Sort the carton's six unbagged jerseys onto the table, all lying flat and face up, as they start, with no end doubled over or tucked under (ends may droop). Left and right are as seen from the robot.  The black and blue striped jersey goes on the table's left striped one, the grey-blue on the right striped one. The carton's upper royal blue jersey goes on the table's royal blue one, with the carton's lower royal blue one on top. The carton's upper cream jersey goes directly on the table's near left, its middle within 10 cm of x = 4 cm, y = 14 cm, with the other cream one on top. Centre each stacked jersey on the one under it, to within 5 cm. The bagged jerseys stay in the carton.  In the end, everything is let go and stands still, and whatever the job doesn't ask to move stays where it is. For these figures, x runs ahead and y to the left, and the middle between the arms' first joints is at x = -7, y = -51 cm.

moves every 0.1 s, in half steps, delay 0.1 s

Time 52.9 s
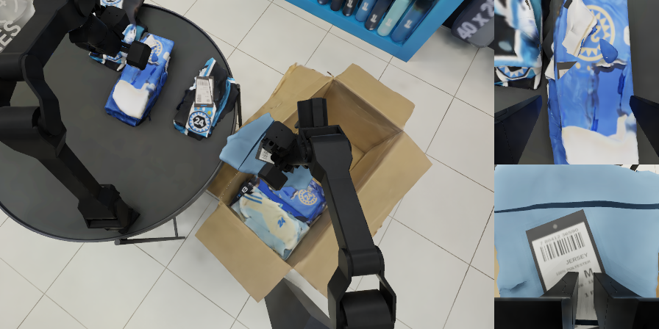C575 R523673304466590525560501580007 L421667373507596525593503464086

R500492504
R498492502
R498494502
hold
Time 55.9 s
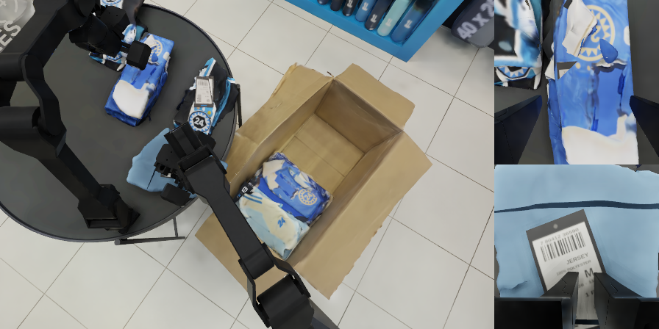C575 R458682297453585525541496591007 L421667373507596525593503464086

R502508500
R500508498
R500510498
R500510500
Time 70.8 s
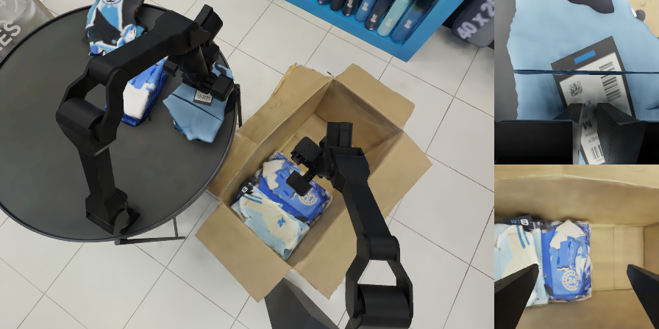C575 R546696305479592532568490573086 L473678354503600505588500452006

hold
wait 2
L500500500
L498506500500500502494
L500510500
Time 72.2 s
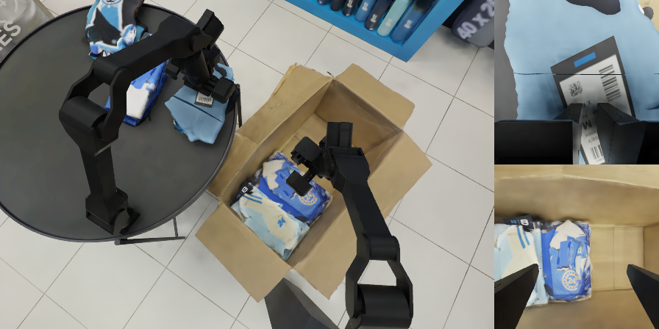C575 R546696305479592532568490573086 L473682354503600505588500452006

L500508500
L500508500
L500510500
L498512500
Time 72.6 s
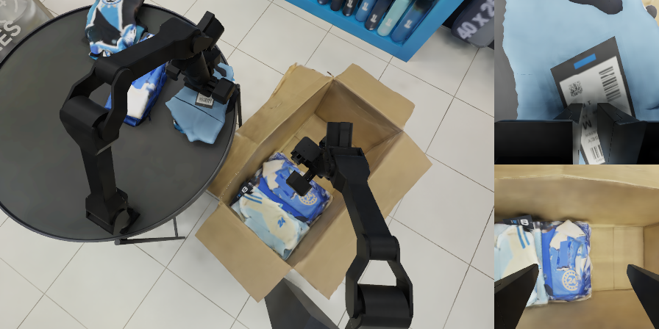C575 R546696305479592532568490573086 L473684355503600505588500452006

L500500500
L500500500
hold
hold
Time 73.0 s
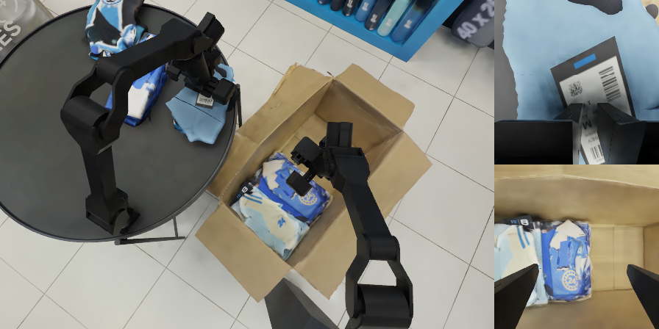C575 R546696305479592532568490573086 L473684354503600505588500452006

hold
L498502500500500500518
L498502500500500500518
L500502500500500500516
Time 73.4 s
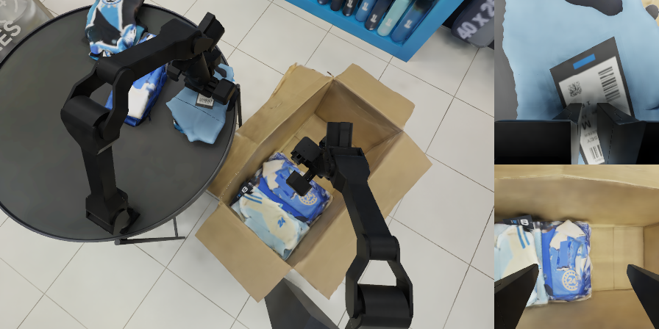C575 R546696305479592532568490573086 L473684355503600505588500452017

hold
hold
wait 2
L500484500
L500470500
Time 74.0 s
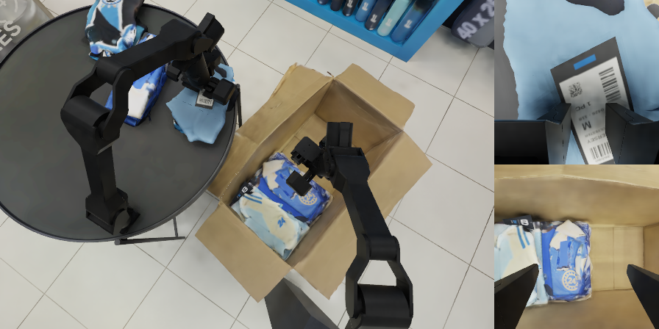C575 R546696305479592532568490573086 L473684354503600505588500452024

L501448494500506500520
L501438486500512500520
L502444480500516500538
L504458476500520498527
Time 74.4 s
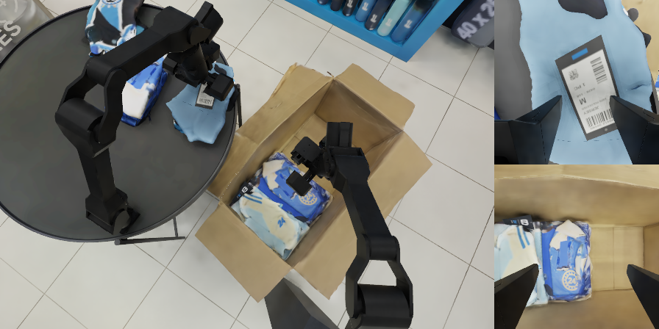C575 R546696305479592532568490573086 L473673353503600505585500447056

L502472480500516498529
L501482486500512500510
L499492492500504500506
hold
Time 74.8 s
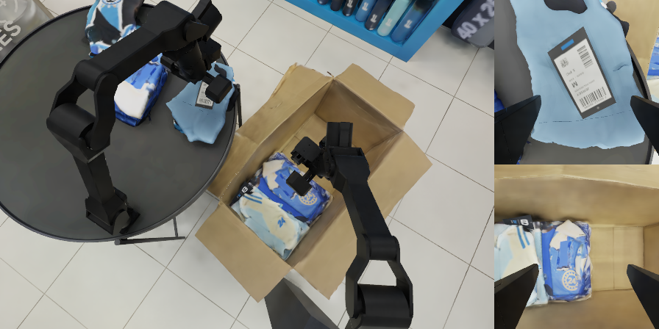C575 R546696305479592532568490573086 L473669349504600504580500440086

hold
hold
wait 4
R500510504
R501542514
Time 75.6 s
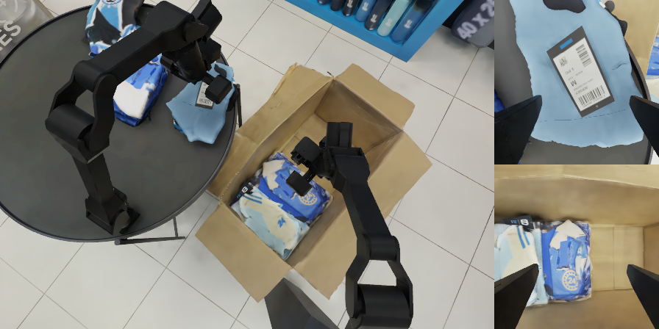C575 R546696305479592532568490573086 L473669349504600504580500440086

R502582524500504500500
R501620528
R498648524500504500500
R498670516500504500500
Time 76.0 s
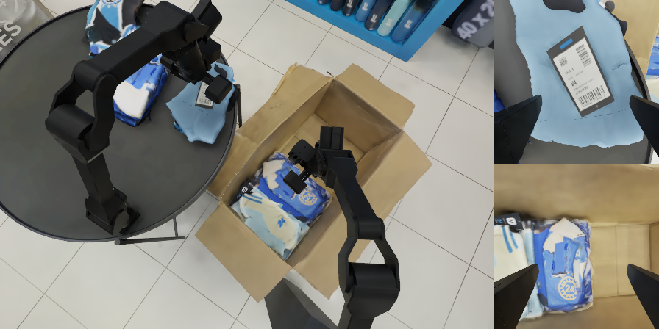C575 R546718309480592532569490572086 L473669349504600504580500440086

R498678504
R497676488500504500500
R498662476500504500500
R499638470
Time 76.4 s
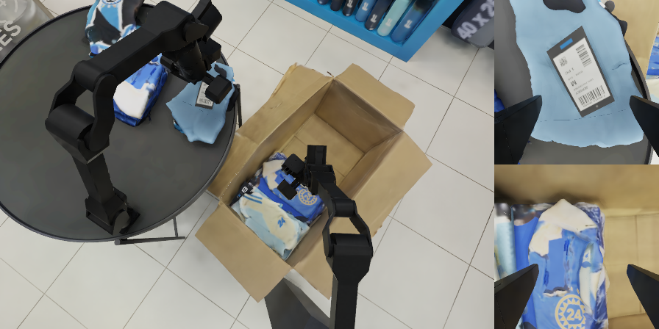C575 R546753307481592533571490570086 L473669349504600504580500440086

R497606472500504500500
R498564480
R499524492
hold
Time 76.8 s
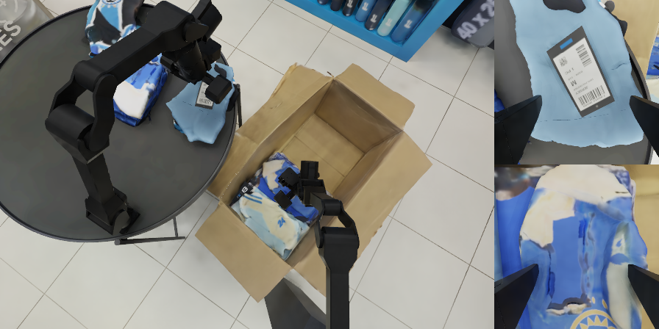C575 R545767302481593533573490568086 L473669349504600504580500440086

hold
hold
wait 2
R502502498500500500478
R504504496498500502478
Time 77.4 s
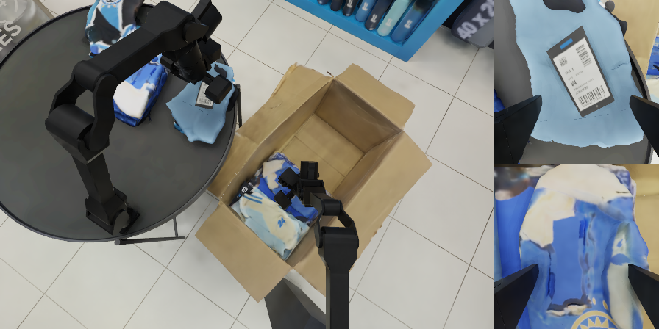C575 R545767302481592533573490568080 L473669349504600504580500440086

R505506493498500502491
R503506492498498502510
R503506492
R501506492496500502500
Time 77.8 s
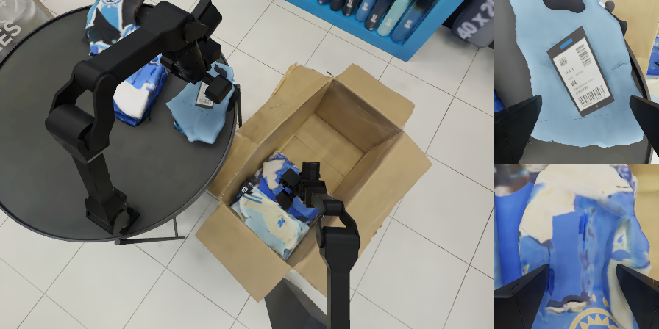C575 R546768301480593532572492569064 L473669349504600504580500440086

R501508492496500502479
R503506492496500502479
R505506493498500502490
R505506491498500502510
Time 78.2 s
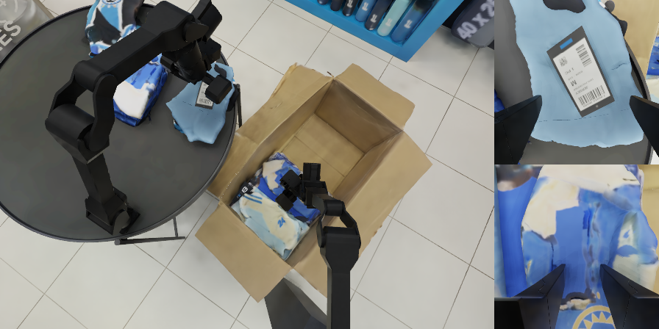C575 R547769300479593530572494569046 L473669349504600504580500440086

R503506492
R503506494498500500500
R499508494
R500508498
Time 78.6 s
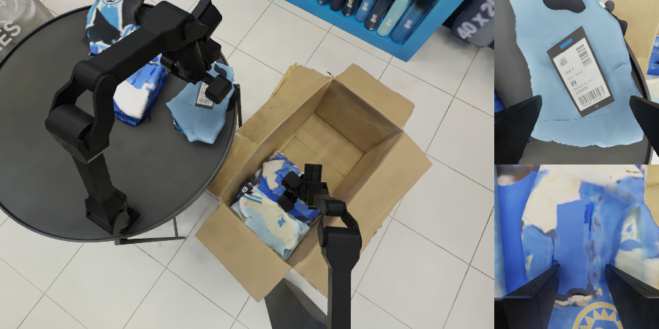C575 R547770299478593529572495569043 L473669349504600504580500440086

R500510498
R500506500
R500508500
R500510498
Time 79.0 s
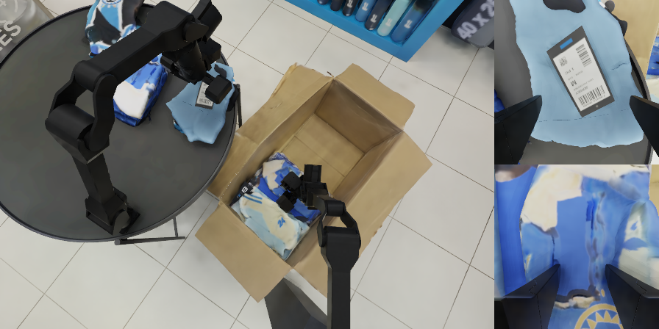C575 R547771299478593529572495569043 L473669349504600504580500440086

R500510500
R500506500
R500506500
R500510498
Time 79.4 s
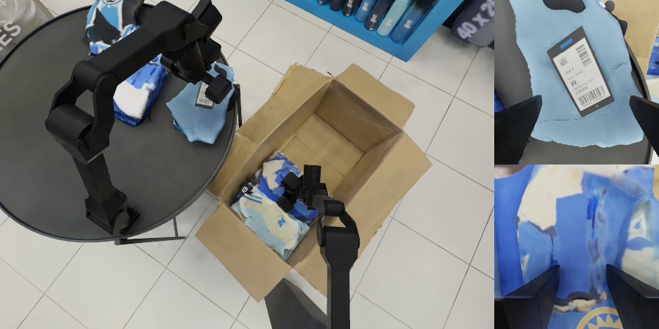C575 R547773299478593529572495569043 L473669349504600504580500440086

R500510500
R500510498
R500500500
R500500500
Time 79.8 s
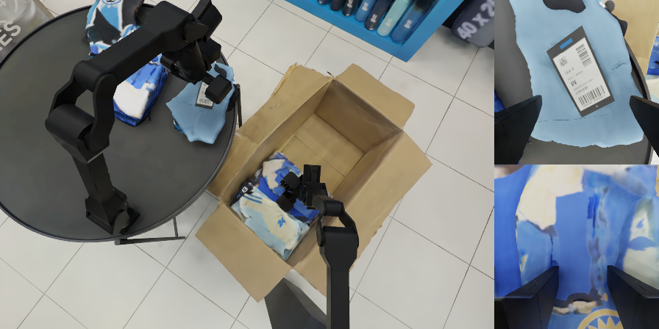C575 R547773299478593530572495569043 L473669349504600504580500440086

hold
hold
R500504496
R500502498500500500460
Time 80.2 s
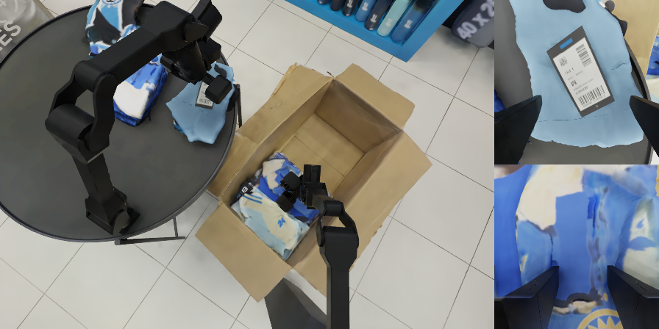C575 R547773299478593530572495569043 L473669349504600504580500440086

R500502498500500500460
R502502498500500500470
R502502496500500500491
R500502498500500500492
